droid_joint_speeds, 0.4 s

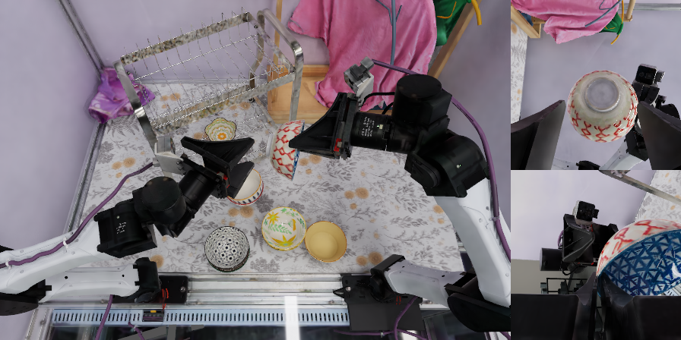R joints 31 65 95 -45 -37 59, 159 -53 473, 33 92 -21, 30 -31 -90, 4. L joints -73 49 58 -11 -40 -92, 167 40 418, 85 -53 -1, 1 -1 100, 77. Camera -181 12 965, 50 1 -87, 0 -100 -1

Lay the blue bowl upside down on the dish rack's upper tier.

[0.00, 0.00, 0.00, 0.00, 0.00, 0.00, 1.00, 0.00, 0.26, 0.05, 0.25, -0.08, -0.04, 0.25]
